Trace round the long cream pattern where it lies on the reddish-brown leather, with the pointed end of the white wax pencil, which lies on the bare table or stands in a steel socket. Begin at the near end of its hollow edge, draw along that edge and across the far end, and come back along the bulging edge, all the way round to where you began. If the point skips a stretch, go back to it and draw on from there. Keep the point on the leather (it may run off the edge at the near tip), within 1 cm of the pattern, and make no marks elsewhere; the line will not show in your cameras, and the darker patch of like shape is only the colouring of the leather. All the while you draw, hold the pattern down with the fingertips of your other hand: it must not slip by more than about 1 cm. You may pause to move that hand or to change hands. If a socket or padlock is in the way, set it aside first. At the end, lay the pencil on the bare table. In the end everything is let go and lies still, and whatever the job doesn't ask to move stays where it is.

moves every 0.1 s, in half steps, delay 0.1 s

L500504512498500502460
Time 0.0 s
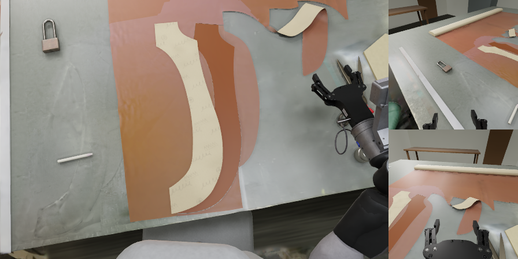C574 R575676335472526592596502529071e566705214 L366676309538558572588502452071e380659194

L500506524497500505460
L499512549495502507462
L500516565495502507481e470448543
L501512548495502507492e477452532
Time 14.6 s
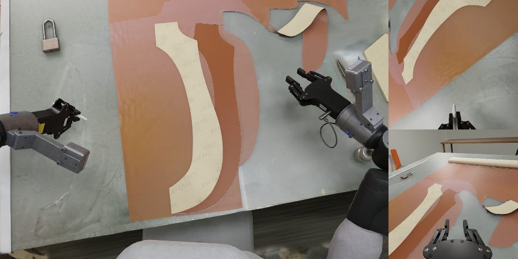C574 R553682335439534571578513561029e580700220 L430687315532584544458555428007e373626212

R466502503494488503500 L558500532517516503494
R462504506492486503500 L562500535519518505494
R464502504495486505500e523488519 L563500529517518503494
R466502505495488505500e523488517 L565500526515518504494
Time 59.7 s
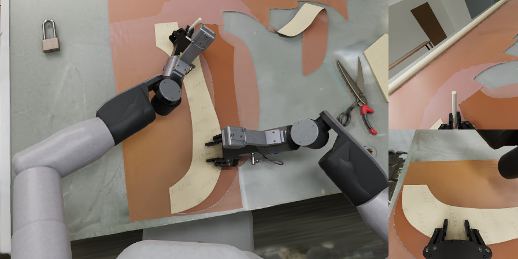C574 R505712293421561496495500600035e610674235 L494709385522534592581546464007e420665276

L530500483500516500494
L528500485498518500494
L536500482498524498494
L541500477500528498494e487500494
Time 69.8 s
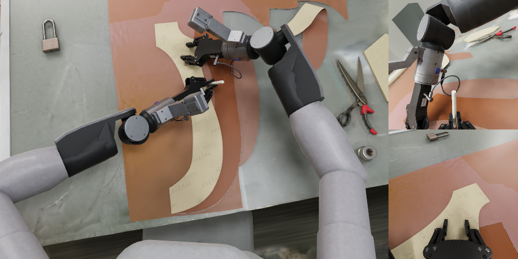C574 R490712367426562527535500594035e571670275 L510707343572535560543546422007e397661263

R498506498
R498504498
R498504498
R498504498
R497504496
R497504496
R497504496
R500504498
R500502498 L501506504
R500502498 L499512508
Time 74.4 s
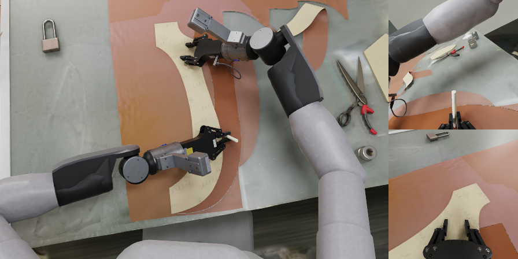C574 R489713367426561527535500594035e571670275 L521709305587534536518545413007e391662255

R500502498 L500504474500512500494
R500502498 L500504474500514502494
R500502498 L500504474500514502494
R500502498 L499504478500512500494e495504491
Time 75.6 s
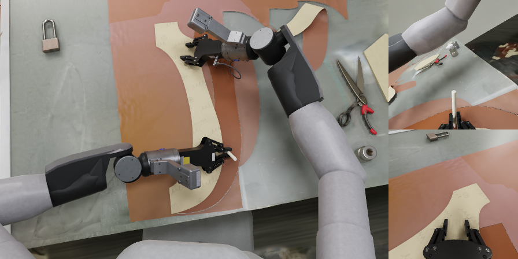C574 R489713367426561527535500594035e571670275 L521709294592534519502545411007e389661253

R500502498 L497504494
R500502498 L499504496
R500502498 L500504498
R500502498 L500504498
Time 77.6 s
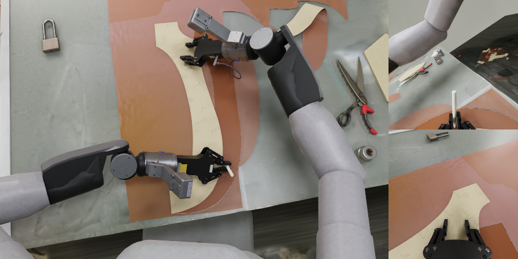C574 R489713367426561527535500594035e571670275 L520709284594534501485545412007e388659253

R500502498 L493502481500512502494
R500502498 L491502481500512502494
R500502498 L491502479500512500494e496504490
R500502498 L489502479500510500494e496504490
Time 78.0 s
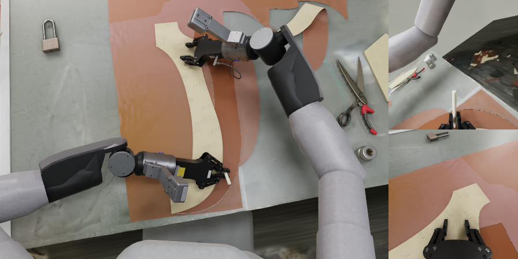C574 R489713367426561527535500594035e571670275 L519709280594534493477545414007e388658253

R500502498 L489502479500510500494
R500502498 L489502479500512500494
R500502498 L489502481500512500494
R500502498 L489502483500510502494
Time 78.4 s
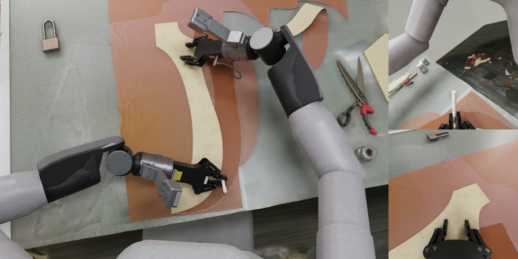C574 R489713367426561527535500594035e571670275 L517709275593534485470545416007e387658252

R500502498 L489502481500510502494
R500502498 L489502479500512500494
R500502498 L487502482500512500494
R500502498 L488502486500510502494
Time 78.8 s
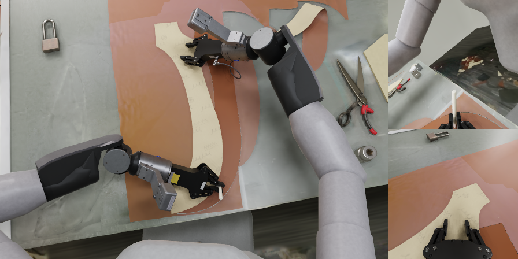C574 R489713367426561527535500594035e571670275 L515709271591534477463545419007e387658253

R500502498 L487502484500510502494
R500502498 L487502484500510500494
R500502498 L487502484500510500494
R500502498 L488502486500510500494
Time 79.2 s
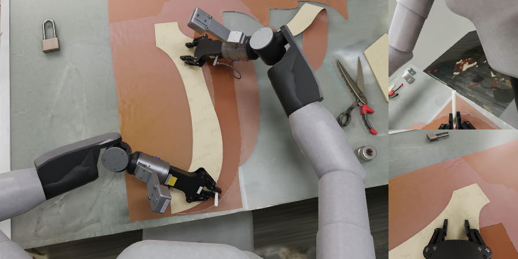C574 R489713367426561527535500594035e571670275 L513709267589534470456546422007e387657253

R500502498 L486502486500510500494e499506494
R500502498 L486502486500510502494e499506494
L486502486498508500494
R500502498 L486502486498508500494
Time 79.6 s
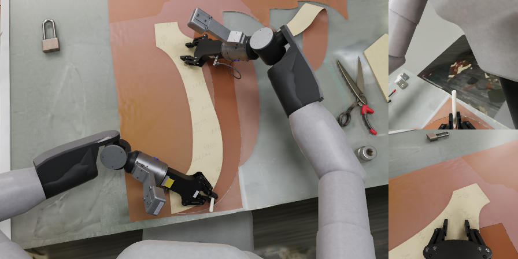C574 R489713367426561527535500594035e571670275 L510709264586534463450546426007e387658253

R500502498 L486502488500510500494
L484502488500510502494
L484502488500510502494
R500502498 L482502489500510500494
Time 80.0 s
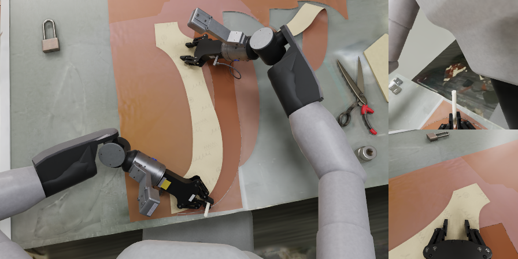C574 R489713367426561527535500594035e571670275 L507709260583534456444545430007e387657253

R500502498 L482502491500510500495
R500502498 L482502491500510500494
R500502498 L482502491500512502494
L481502493500510502494
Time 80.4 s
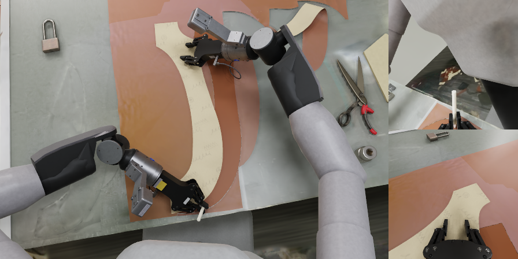C574 R489713367426561527535500594035e571670275 L504709257579534449439545435007e387657253

R500502498 L481502493500510500494
L481502493500510500494
L481502495502510502494
L481502493502510502494
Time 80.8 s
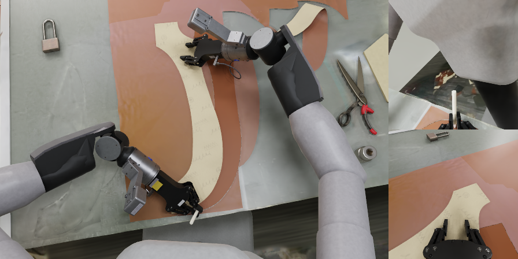C574 R489713367426561527535500594035e571670275 L500709255575534444435545440007e388656254

R500502498 L481502495500508500495
L488502498
L490502500500504500495
L488502498500506502495
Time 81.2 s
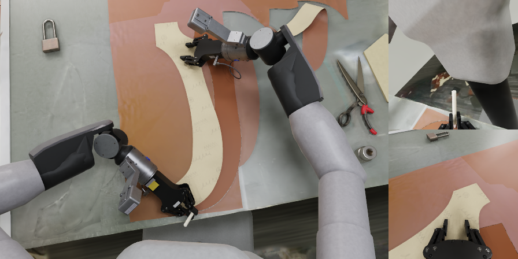C574 R489713367426561527535500594035e571670275 L497709254572533439431546443007e388656255

L488502498
L492502499
L490502498500504500495
L487502496
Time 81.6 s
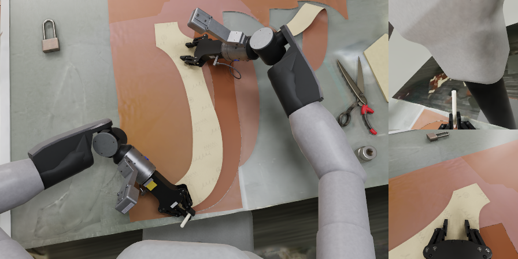C574 R489713367426561527535500594035e571670275 L496709253571534438430545445007e388655255

R500502498 L488502498500504500495
R500502498 L492502499
L496502503
R500502498 L498502502
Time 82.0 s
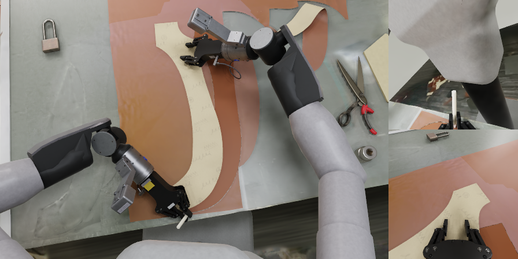C574 R489713367426561527535500594035e571670275 L494709253569533436429545447007e388655255

L498502502
L498502502
L498502502
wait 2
R500502498 L492502501
R500502498 L486502498502502502495
L481502495
L479502493500504502495
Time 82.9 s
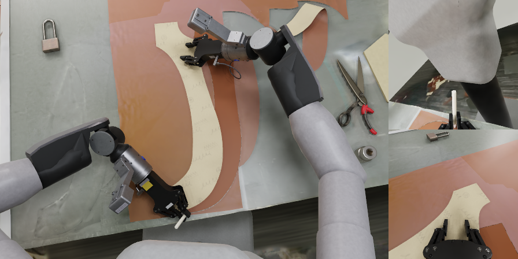C574 R489713367426561527535500594035e571670275 L492709253569534436428546447007e387655254

L478502491
L481502493
L479502493
L479502493e491482493
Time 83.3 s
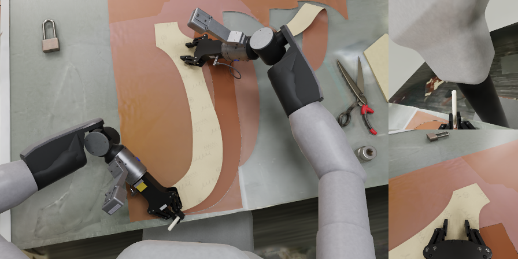C574 R489713367426561527535500594035e571670275 L489709252568534435427545448007e386653253

L479502493e489482494
L479502493500498500495
L479502493
L481502493500496500495
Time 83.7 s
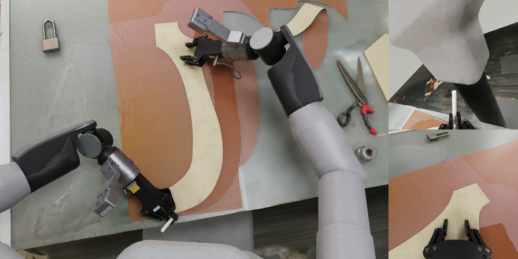C574 R489713367426561527535500594035e571670275 L485709251568534435428546448007e384651251

L485502494
L487502496500496502495
R500502498 L494496501488492512495
R500502498 L500490502477488520495
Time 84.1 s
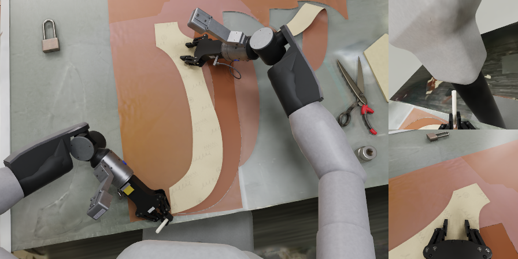C574 R489713367426561527535500594035e571670275 L482709251570534437429543445007e382649248

L505492503475488522495
L507492505475488522495e502480512
L507492507475488522495e502480514
L507494507477488522495
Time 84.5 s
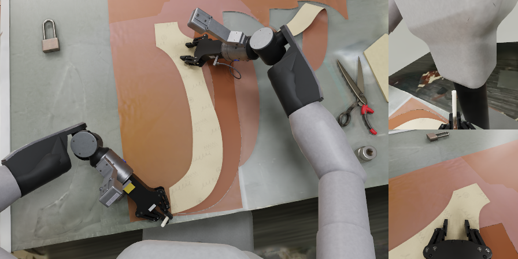C574 R489713367426561527535500594035e571670275 L482709252570534437429519432007e382647249

L509494507475488520495
L509494507475488520495
L509496509475488522495
L509496509475486522495
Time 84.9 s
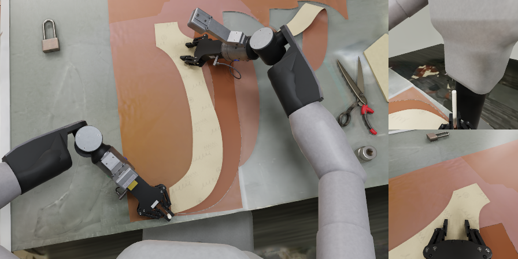C574 R489713367426561527535500594035e571670275 L483708253570534437435494424007e382645251

L509496507477486520495
L507496507477488520494e506484513
L509498507475488522494e507484517
L507502509475488524494
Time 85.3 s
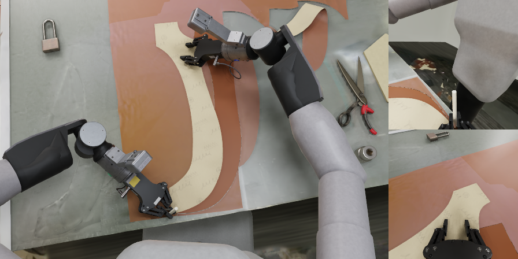C574 R489713367426561527535500594035e571670275 L484709254570534437447466422007e383643253

L507504505486492512494
L505504503
L503502508
L502502514502496500494
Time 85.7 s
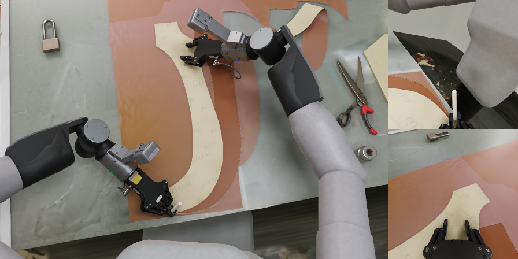C574 R489713367426561527535500594035e571670275 L485709255570534437451458423007e384643254

L501502520502492500494
L500502526502490500494
L500502528502492500494e503488506
L500502526502492500494e503488508
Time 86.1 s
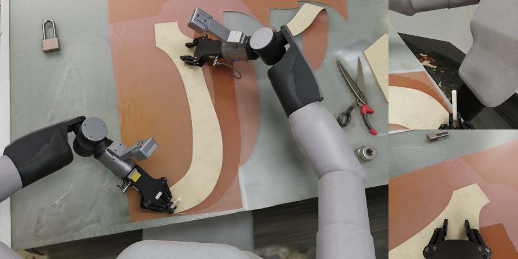C574 R489713367426561527535500594035e571670275 L485709258572533439454458422007e384642254

L498502525502492502494
L498502527502492500494
L498502527502492500494
L498502527502492502494
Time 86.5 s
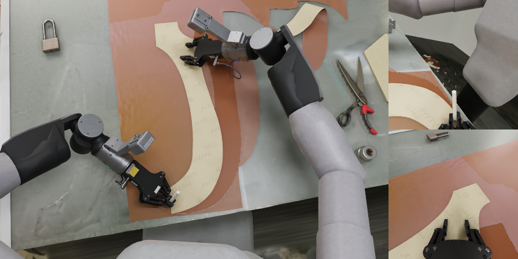C574 R489713367426561527535500594035e571670275 L484709261574533442457459420007e384641255

L500502526500492502494
L498502529502492500495
L500502526502494500495
L500502524502494500495
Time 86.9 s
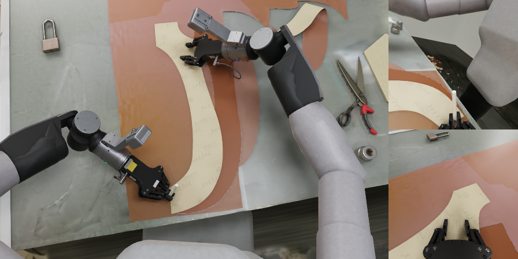C574 R489713367426561527535500594035e571670275 L483709266577533445460459418007e384641255

L500502524500494500495
L500502526500494500495e506490511
L500502524e506490511
L500502524502496502495
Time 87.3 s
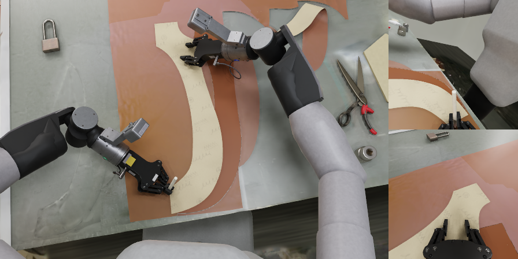C574 R489713367426561527535500594035e571670275 L483709270578533447462458418007e385640256

L501502522
L501502520
L507502517
L511502517502496502495
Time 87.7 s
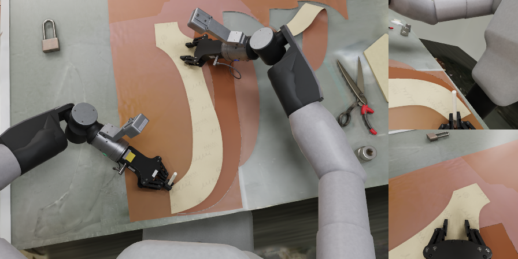C574 R489713367426561527535500594035e571670275 L483709272578533447462458418007e385640257

L513502516
L514502514
L510502511
L505502507e503490508
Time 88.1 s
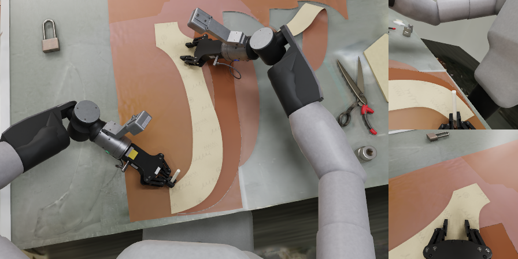C574 R489713367426561527535500594035e571670275 L485709273579534448463458417007e386640259

L505502505e503490506
L503502506
L503502506
L503502506
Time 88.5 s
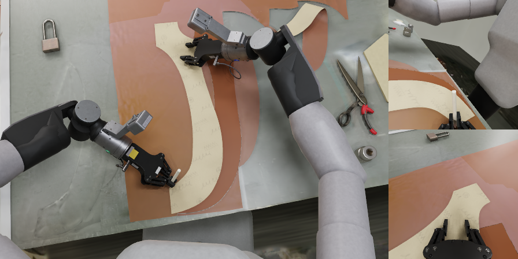C574 R489713367426561527535500594035e571670275 L485709273578534448463458417007e387639259

L503502506
L503502506
L503502506
L503488506
L503476506
R500492498 L498460510510500502495
R500482498 L492452515519504505495
R506462497 L486456526528508510495
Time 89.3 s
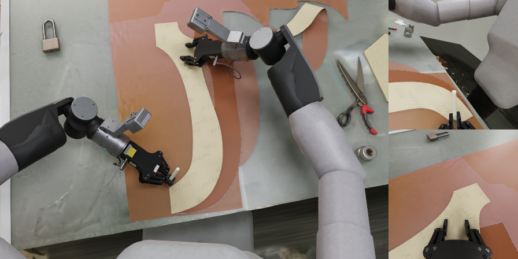C574 R489712366426562527535501594035e572670275 L483704275577540450464462415007e385635257

R510444498 L482466529532510513495
R518430497 L481468531534512513495
R526428496 L481468531534512513495
R526434498 L479470532534512513495
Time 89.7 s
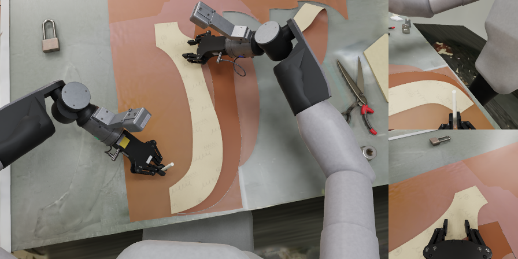C574 R492704365427563526535502594035e575669275 L478700280569556454461476411007e383629255

R522440497 L479472532534512513495
R516454498 L477474532533512515494
R512464500 L476474530533514515495
R504478501 L474478530533514515494
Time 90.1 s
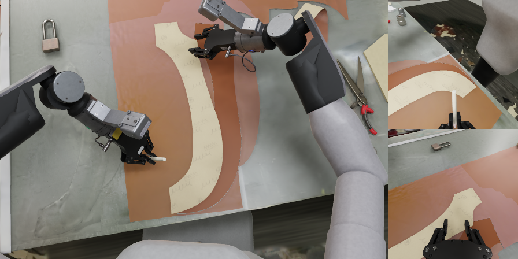C574 R496696364427562527535501594035e579666275 L472696287557574464454491411007e382624252

R500484502 L472480531531514515495
R498488502 L470482529529514516495e503466491
R498488502 L468484529529516518494e503464491
R498488502 L466488530529518520494
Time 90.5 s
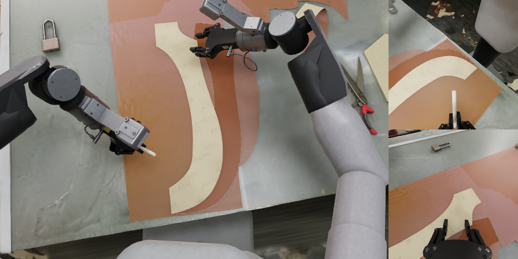C574 R497695364427562527535501594035e580666275 L465693293543587476446503416007e382619250

R498488502 L466490530529518518494
R500490500 L464494528527520516495
R500494500 L464496528527520516494
L462500528525520518495e502474488
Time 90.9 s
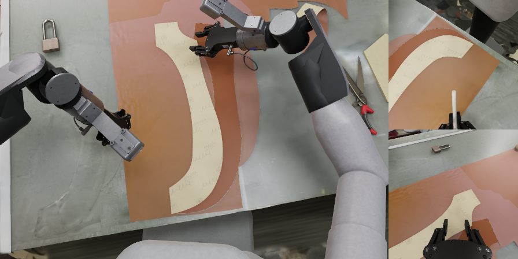C574 R496693364426562527535500594035e580666275 L456693300527596490434511426007e382615248

L460502527525520518495e502474488
L454504529525522518495
L456506527523522519494
L456510527523522517494
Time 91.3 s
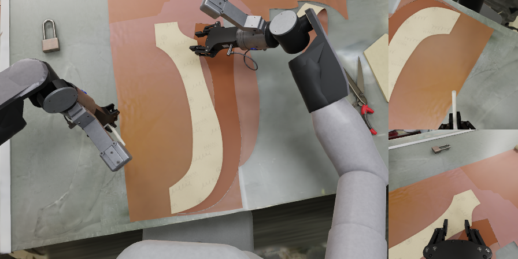C574 R496693364426562527535500594035e580666275 L445694307512599505422512438007e382613246

L455512525523524515494
L451516526521524515494
L451518526521526515495
L451522524519526515494
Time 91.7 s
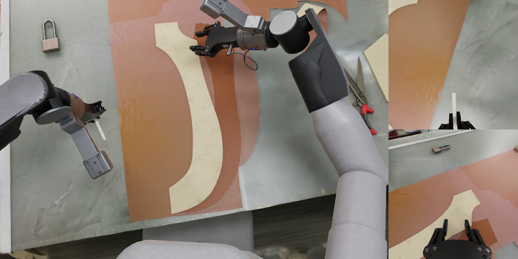C574 R496693364426562527535500594035e580666275 L432697315499597523410509457007e379615241

L451524522519526515494
L475516510509516507494e487532482
L475518508507514505495e487536480
L459522523516522512494
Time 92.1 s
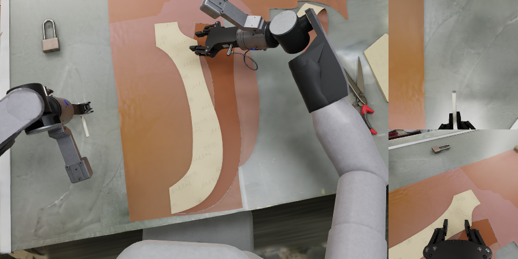C574 R496693364426562527535500594035e580666275 L423701320494594534404504472007e376620237

L458536517514520510494
L471544511507516507494
L484546504503508504494
L496544499e499518504
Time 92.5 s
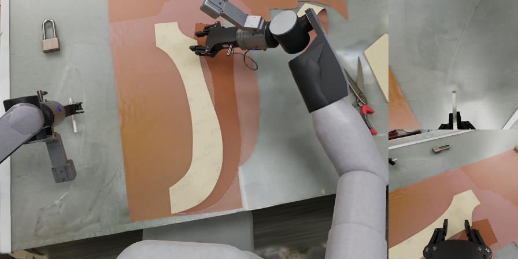C574 R496693364426562527535500594035e580666275 L415707323491590542402499482007e375625234

L504532497e499518504
L508522497
L508510497500500498514
L508506497500500498510
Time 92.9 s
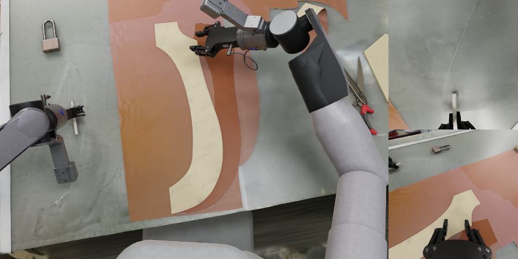C574 R496693364426562527535500594035e580666275 L414712324491590542402498482007e375627234

L508502497500502498507
L508502499
L508500499
L508500497
